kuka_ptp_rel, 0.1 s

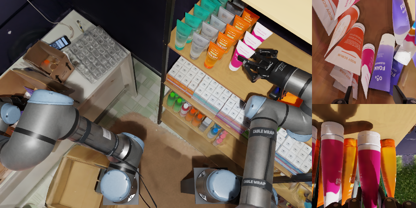R joints -108 -69 -121 -29 148 144, 413 -245 671, 65 68 -33, -73 69 -2, 25. L joints -18 -121 -101 -62 65 -70, 401 655 194, 33 -34 -88, 59 80 -9, 61. Camera -12 64 1463, 31 -1 -95, -1 -100 1

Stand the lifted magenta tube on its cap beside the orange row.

R: PTP_REL {A1 0.42, A2 -0.35, A3 -0.21, A4 0.75, A5 -0.51, A6 0.15}
R: GRIP(0.2)
L: PTP_REL {A1 -0.90, A2 -0.35, A3 -0.60, A4 1.91, A5 0.84, A6 -0.95}
L: GRIP(60.9)
